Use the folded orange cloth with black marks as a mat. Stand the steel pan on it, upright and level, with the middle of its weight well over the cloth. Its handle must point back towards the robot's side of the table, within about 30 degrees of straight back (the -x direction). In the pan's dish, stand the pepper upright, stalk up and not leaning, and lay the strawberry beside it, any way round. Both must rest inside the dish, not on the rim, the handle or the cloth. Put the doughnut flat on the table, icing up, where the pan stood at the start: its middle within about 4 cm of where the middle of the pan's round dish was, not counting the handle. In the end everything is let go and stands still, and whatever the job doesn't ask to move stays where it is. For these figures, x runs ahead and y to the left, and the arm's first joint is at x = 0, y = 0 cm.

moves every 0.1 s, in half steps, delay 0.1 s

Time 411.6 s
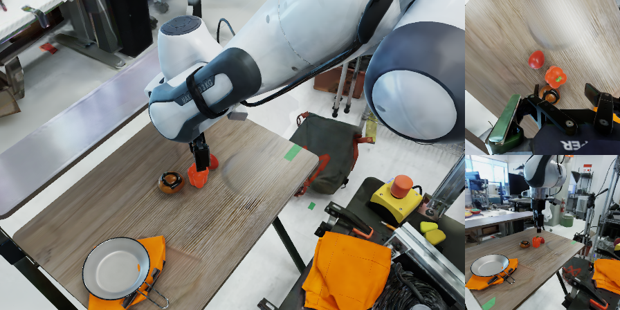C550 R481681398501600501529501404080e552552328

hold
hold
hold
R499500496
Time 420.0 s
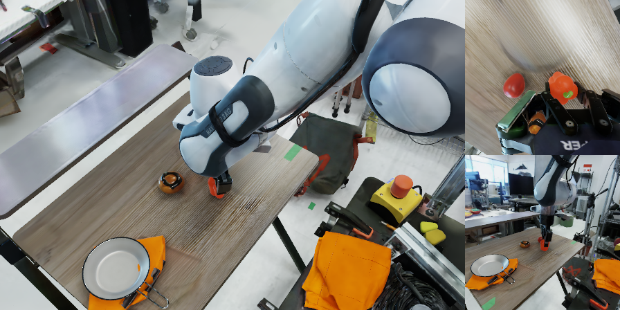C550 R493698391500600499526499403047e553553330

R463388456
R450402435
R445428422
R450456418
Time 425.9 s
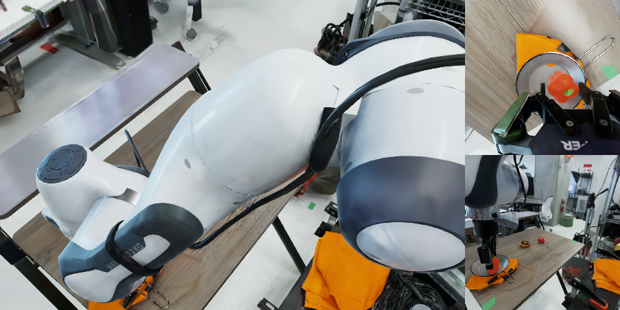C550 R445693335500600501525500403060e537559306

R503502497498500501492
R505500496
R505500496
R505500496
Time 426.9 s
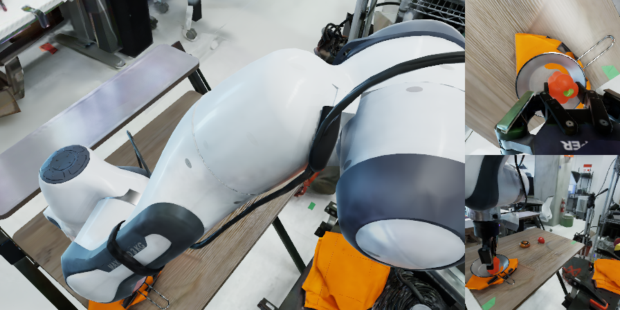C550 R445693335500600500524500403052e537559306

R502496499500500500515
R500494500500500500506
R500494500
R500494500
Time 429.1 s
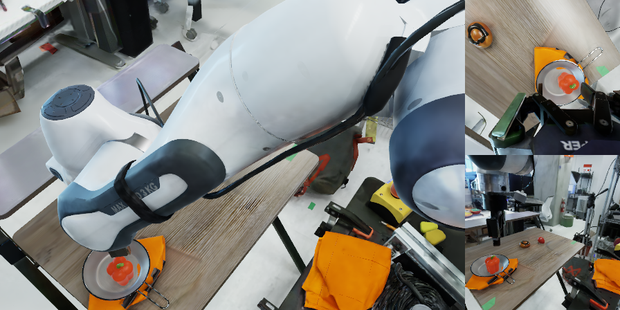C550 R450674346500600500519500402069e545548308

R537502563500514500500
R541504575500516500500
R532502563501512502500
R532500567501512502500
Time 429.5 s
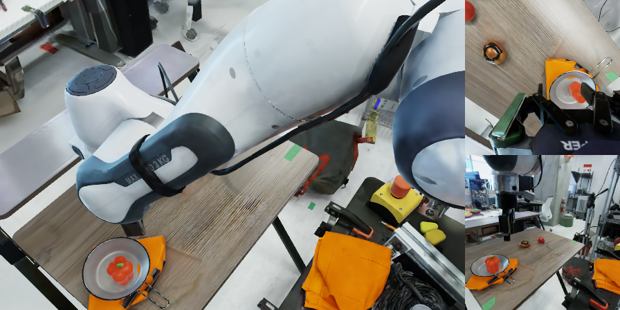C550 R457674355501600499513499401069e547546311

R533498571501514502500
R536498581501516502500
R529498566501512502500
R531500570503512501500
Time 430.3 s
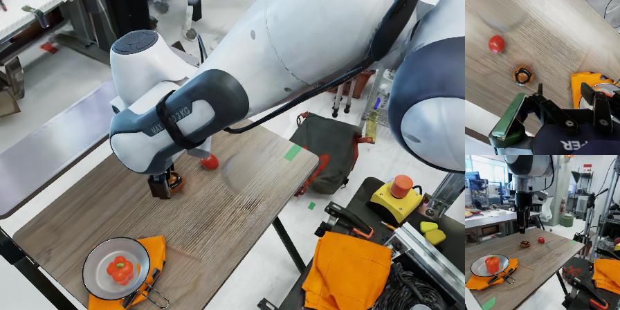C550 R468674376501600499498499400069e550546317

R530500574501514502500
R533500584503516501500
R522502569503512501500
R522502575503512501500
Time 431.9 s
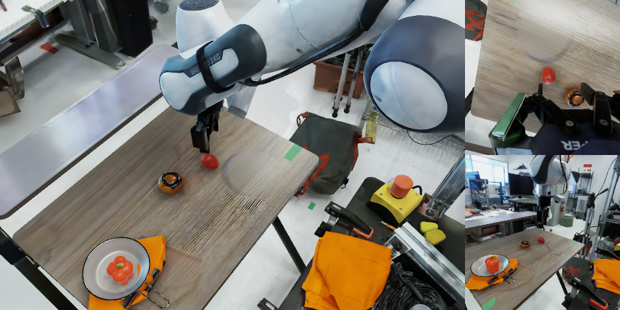C550 R488679408501600499474499403069e553552331

R486536532
R486534534
R486534532505502502500
R486534532
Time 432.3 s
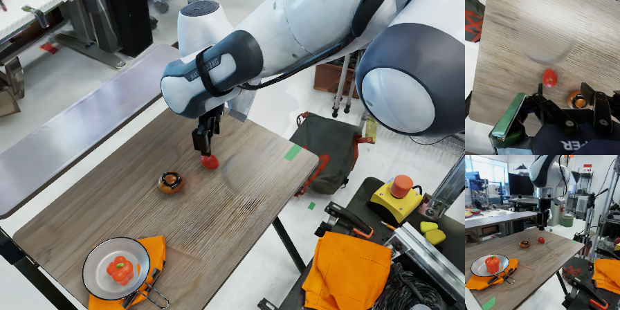C550 R488682409501600498474498404069e552555332

R485530531
R485524529
R484520527
R483516525
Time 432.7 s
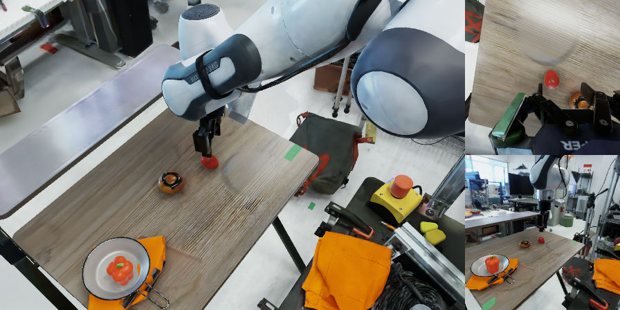C550 R489684410502600498473499404069e552556333

R483516525
R483516525
R486516522
R490514514
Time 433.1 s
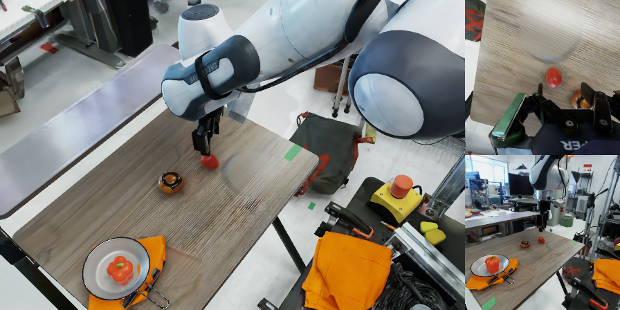C550 R488685411501600499473500404069e552557333

R492508507
R494502500
R497498497
R499496496
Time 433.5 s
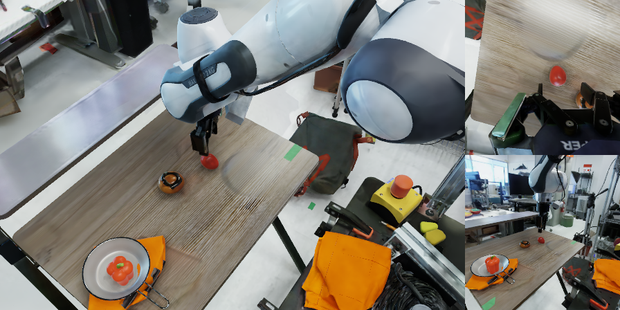C550 R486687413500600500473501404069e551559334

R503496497
R503496497
R505496496
R502496495
R502496495
R502496495
R503496497
R505496496
R505496496
R505496496
R505498496
R505498496
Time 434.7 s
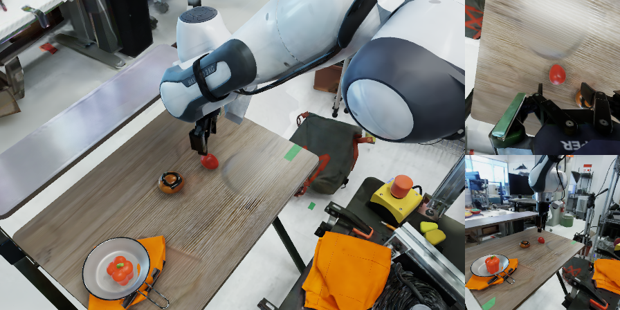C550 R486686413500600500473500404069e551559335

R505500496
hold
hold
hold
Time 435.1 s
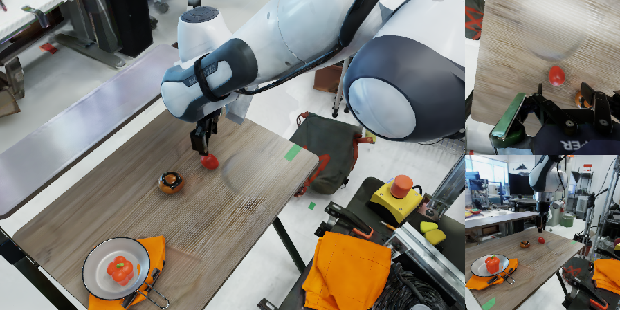C550 R487686413500600500473500404069e551559334

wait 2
R498516501
R501532502
R501548502
R500560506
R497554510
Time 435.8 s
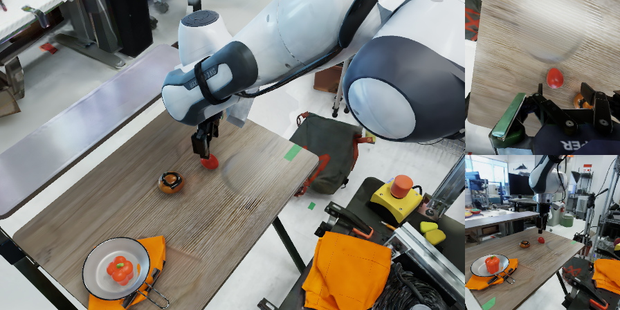C550 R487689411501600499473499404069e551559334

R496554512
R494548513
R492546513
R491536516
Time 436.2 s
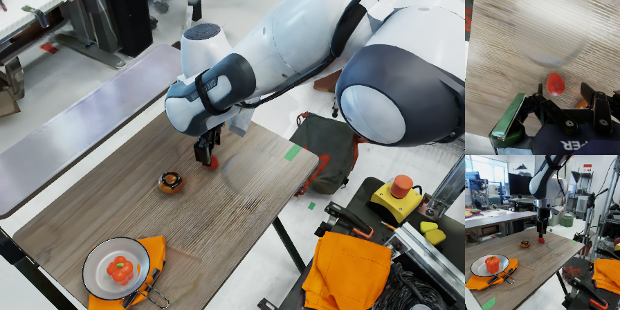C550 R488694411501600499473500404069e550562335

R491534516
R489532517
R487534517
R487536517
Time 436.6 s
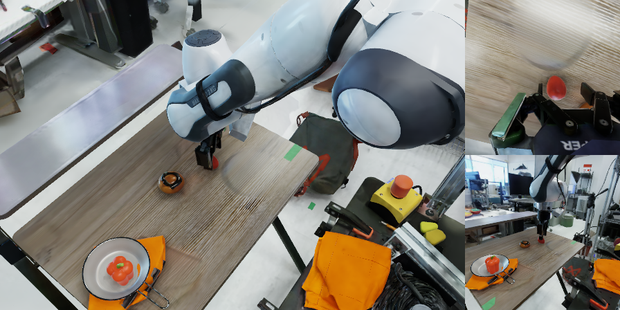C550 R489697410501600499473500404069e549564336

R487538517
R487534517
R486528520
R486522520
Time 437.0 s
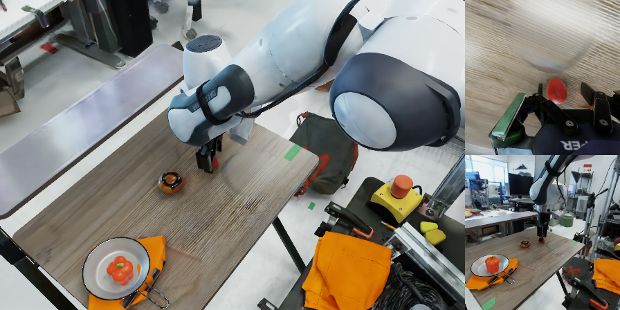C550 R489700410502600499473500404069e549565337

R486518520
R485516518
R487516517
R488516515
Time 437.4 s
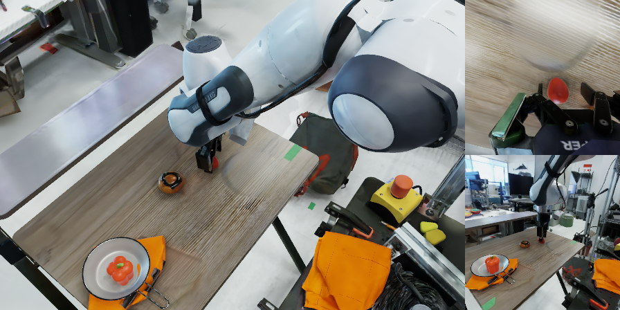C550 R489701411501600500473500404069e549566337

R491514510
R493508505
R496502501
hold
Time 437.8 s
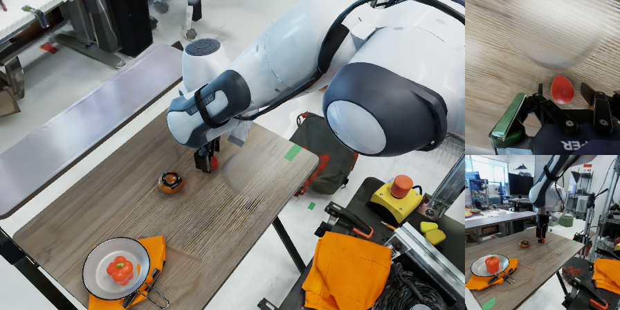C550 R487703413501600500472501404069e548569338

R501494497
R501494497
R503496497
R503496497
R503496497
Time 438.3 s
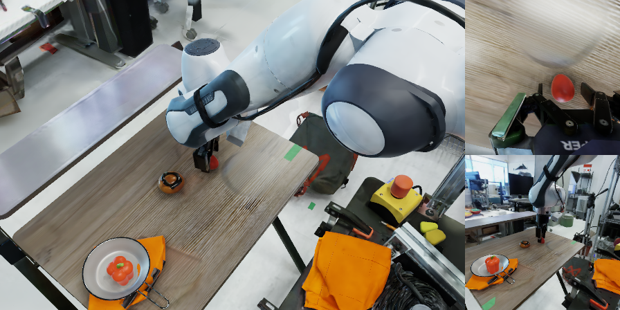C550 R487703413500600500472500404069e548569338

R503496497
R503496497
R503496497
R503496497
R503496497
R503496497
R505496496
R505498496
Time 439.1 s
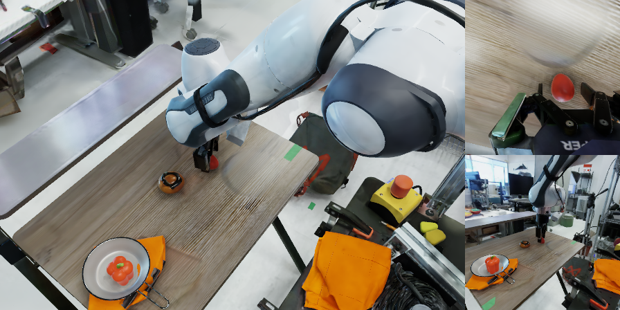C550 R487703413500600501473501404069e548569338

R505498496
R505500496
R503500497
hold
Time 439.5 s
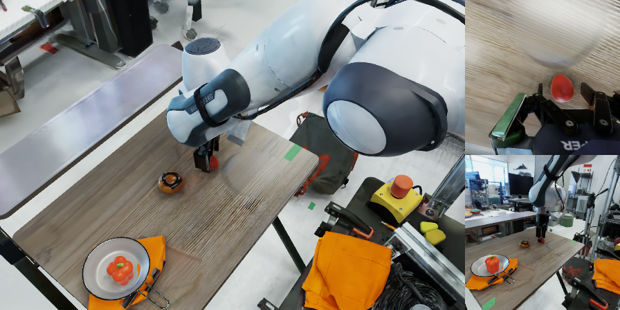C550 R487703413500600500473500404069e548569338

R502500499498500501460
R500500500500500500460
R500500500500500500460
R500500500500500500460
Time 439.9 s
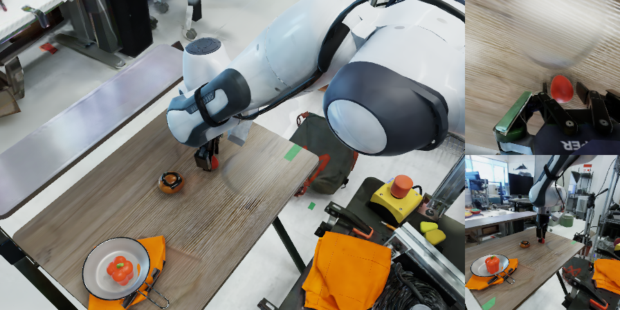C550 R487703412500600500473500404051e548568338

R500500500500500500460
R500500500500500500464
R500500500500500500468
R500500500500500500468
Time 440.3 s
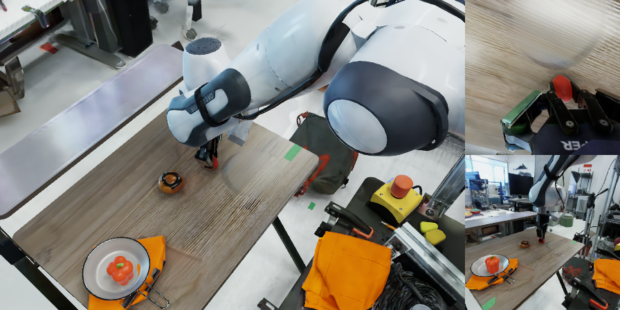C550 R487702412500600500473500404032e548568338

R500500500500500500468
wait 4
R497474499
R497448497
R481418475500508500490
R467396452499514498490
R454412429499518498490
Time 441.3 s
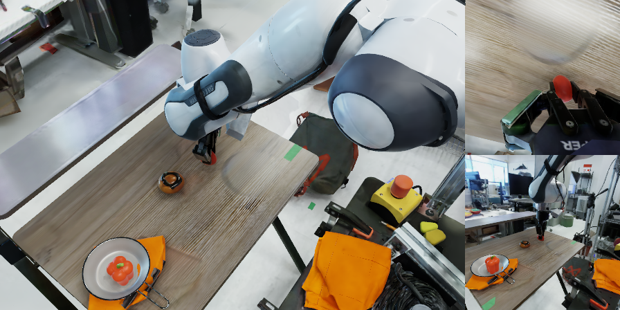C550 R486696412499600500472499404032e549565336

R448438417501522496490
R450466416502524495490
R469488441502520495490
R469498447504520494490
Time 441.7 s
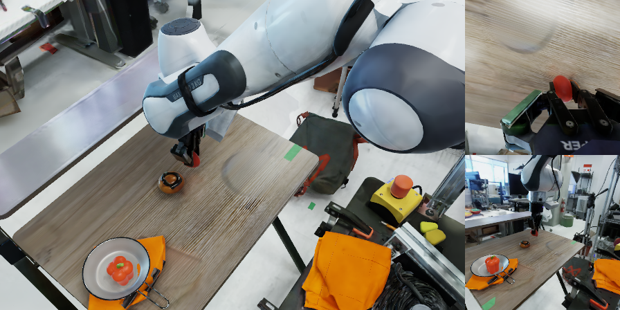C550 R476686400498600498465498406032e548557330

R466500450504522494490
R457500443505524496490
R463498454505520496490
R460498451503520497490
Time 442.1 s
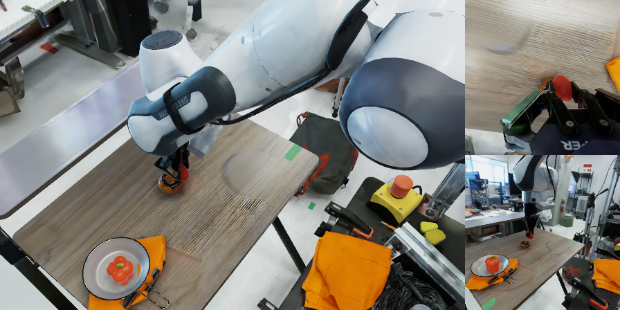C550 R470686390499600498457498410032e546557325

R456498447503522497490
R450498441503524497490
R459498455503520497490
R454498452506520498490
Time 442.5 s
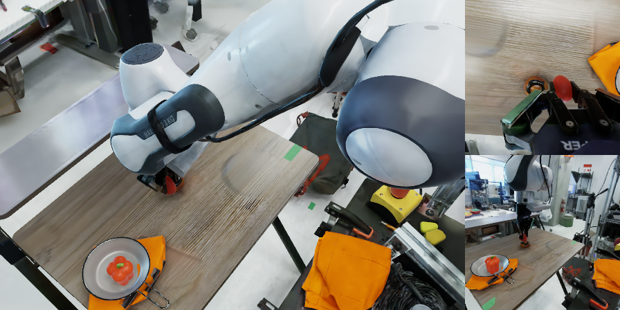C550 R464686381499600498450498413032e544557321

R451500449506522498490
R442500444506524498490
R451500458504520499490
R446502455504520499490
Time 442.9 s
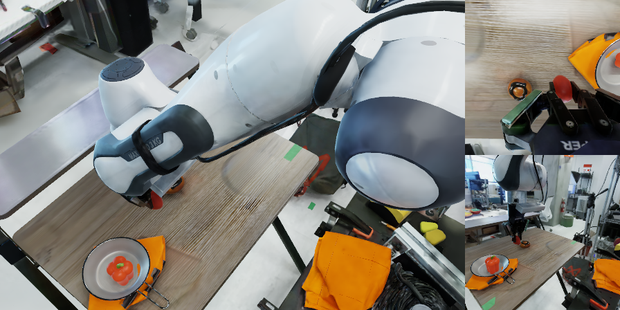C550 R458685371499600498444498417032e541557316

R444504454503522497490
R435504448505524496490
R444508460505520496490
R439512458506520498490
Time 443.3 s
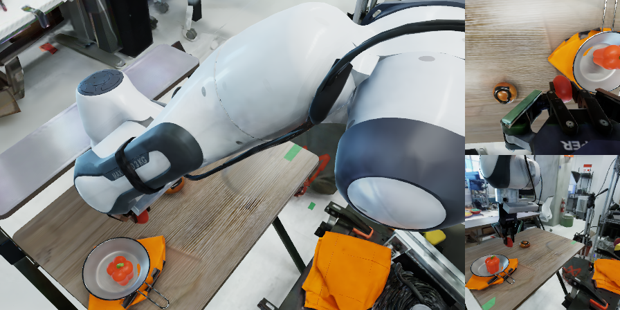C550 R451684362499600497437497422032e540557312

R439518460506520498490
R439518460506520498490
R443518463506518498490
R455516480506514498490
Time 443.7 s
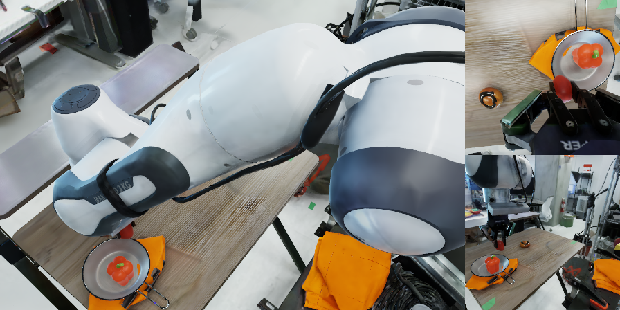C550 R445684353499600497432497427032e537559308

R459520487505512496490
R466522493505510496490
R466524495506510498490
R466526495506508498490
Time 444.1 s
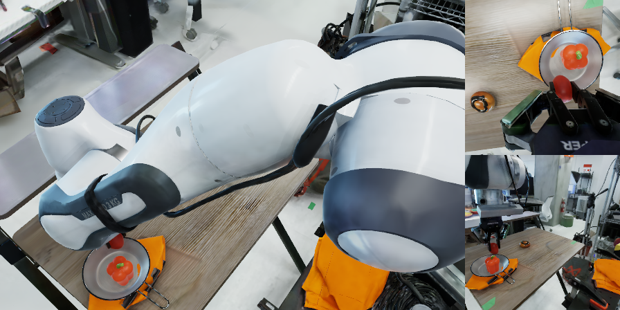C550 R441685349500600497429498429032e536561306

R468524492506508498490
R470524493506506498490
R470522493506506498490
R472522493506506498490
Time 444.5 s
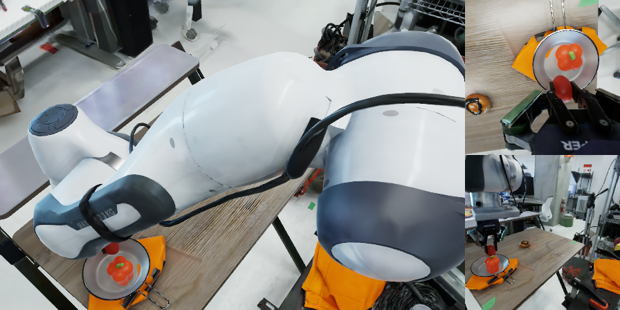C550 R439687347500600498428498430032e534563306

R473520497506506498490
R477518502506506498490
R480514505506506498490
R483514506504506499490
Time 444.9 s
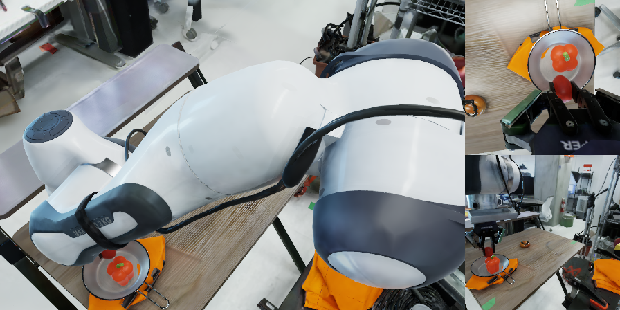C550 R437688345500600498428498430032e534564305

R486512507504506499490
R485512505504504499490
R489508504
R492504501
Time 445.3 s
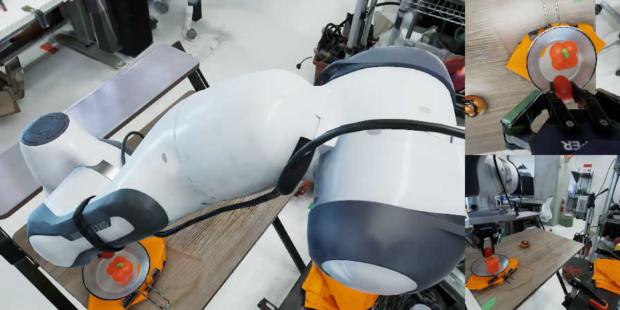C550 R436689346500600499427500432032e533566304

R496500501
hold
R503496501
R504496501
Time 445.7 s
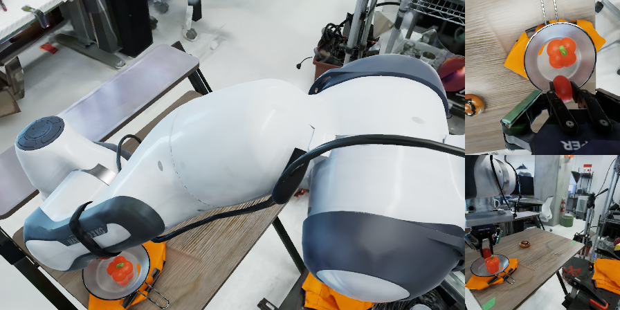C550 R435690346500600500426500432032e532568304

R504498499
R504498499
R504498499
R504498499
R504498499
R504498499
R504498499
R504498499
R504498499
R504498499
R503498497
R503498497
R501498497
R501498496
R501498496
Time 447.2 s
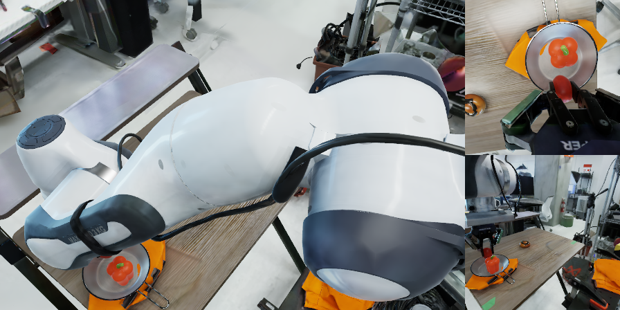C550 R435690346501600500426500432032e532568304

hold
hold
hold
hold
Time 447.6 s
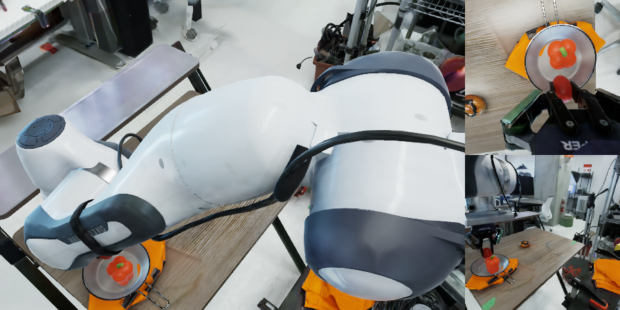C550 R436689346501600500426500432032e532567304

hold
R497514499
R496522495
R496528495
R494532496
R494534500
R491536503
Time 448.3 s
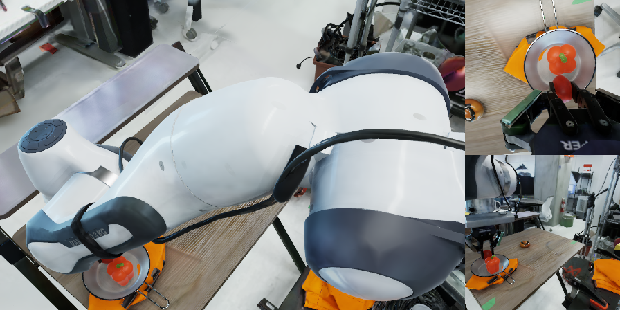C550 R437691344502600498427500432032e532568304

R489532504
R489532504
R489530504
R487528506
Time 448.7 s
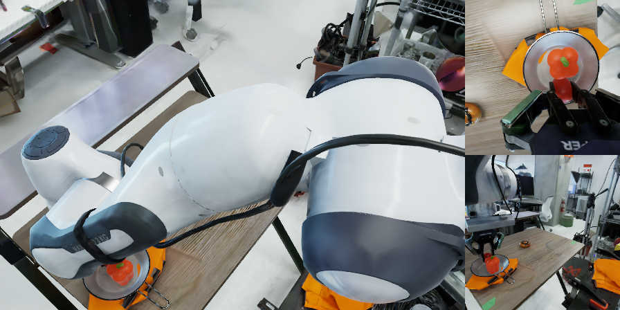C550 R437694343502600498427500432032e532569304

R487524506
R486520507
R486518507
R486516507503502503514
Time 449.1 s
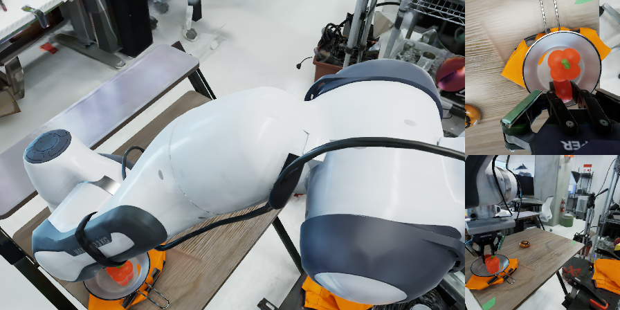C550 R438695343502600499427500432032e531569304

R486516507503502503512
R487514506503502503512
R487510506503500501505
R489506504
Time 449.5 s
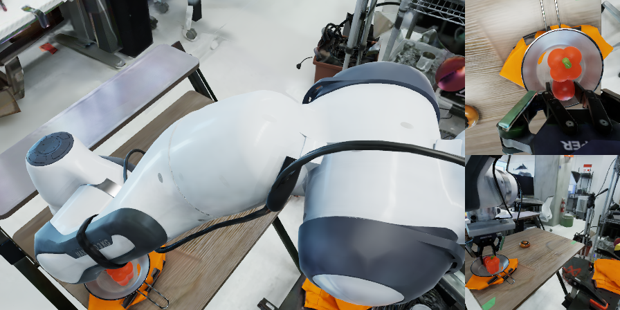C550 R437697344501600499427500432045e531570304

R491500503
R495498504
hold
R505498502
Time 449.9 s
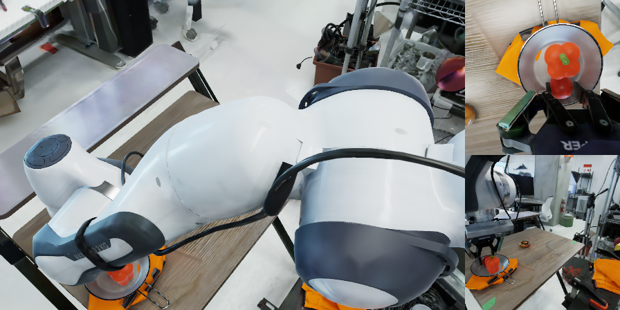C550 R435697344500600500427500432044e530572304

R507498502
R507498502
R506498500
R506500498
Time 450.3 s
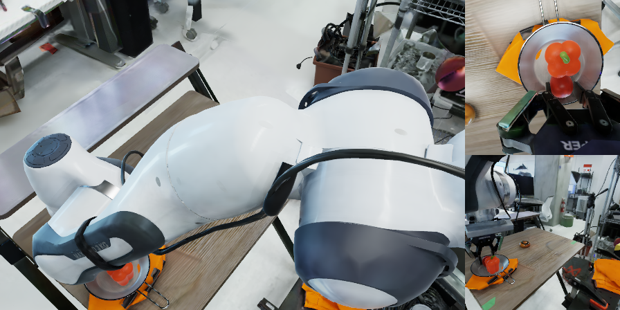C550 R435697344500600500427500432044e530572304

R503498497
R503498497
hold
hold
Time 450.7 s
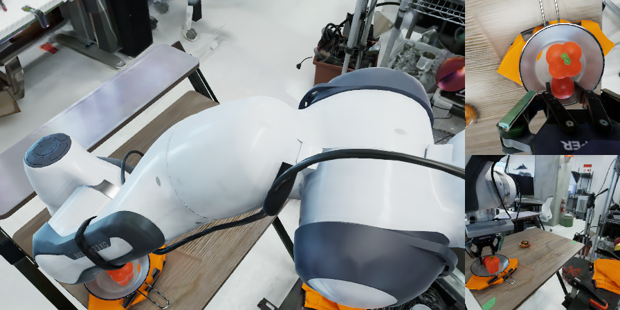C550 R436697344501600500427500432044e530572304

hold
R502472499
R503448501
R515422526500500500540
R533404552500500500540
R548420572500500500540
R562444582498498501532
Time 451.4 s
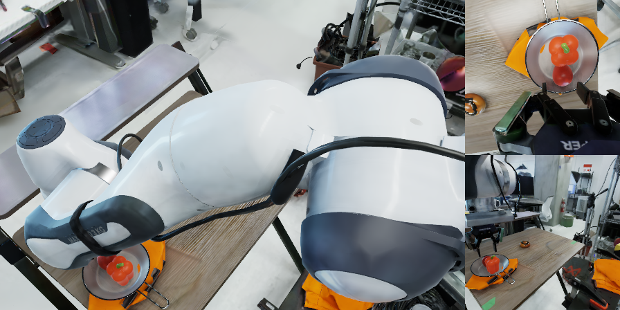C550 R435688349500600501426501433061e532568305

R569468584497496499523
R557486554497494499514
R554494551497494499505
R553496554498492501500
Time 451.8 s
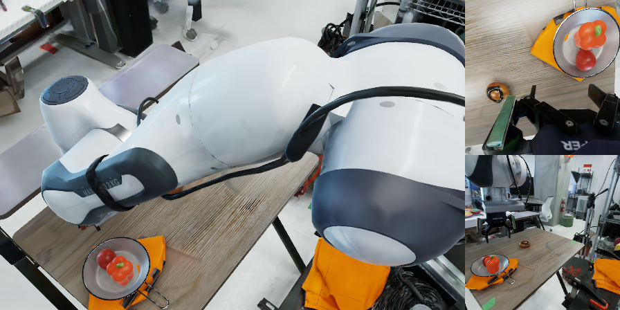C550 R442683361500600501424501435089e535563309

R555496566498492501500
R544494553498492501500
R546492558499494503500
R546492560499494503500
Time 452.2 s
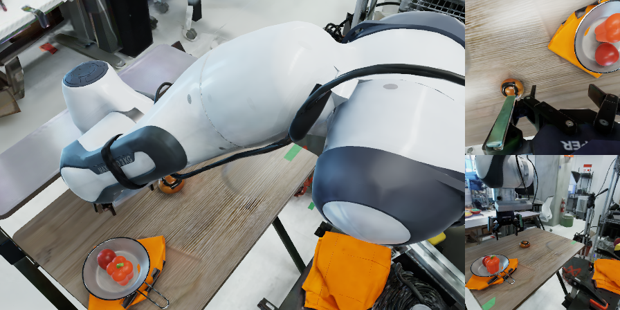C550 R448684370501600500425501434089e537563313

R551492569499494503500
R541492551499492503500
R542494555499492503500
R541496556499492503500
